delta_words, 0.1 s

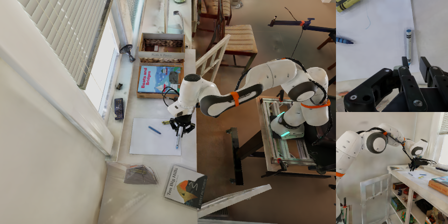R 69 962 362, -11 91 -40, 96 0 -26, 23. Camera 1024, 0 89 46, 100 -1 0

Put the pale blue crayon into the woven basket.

R right 2 down 1 near 2 tipaway 0 close 1
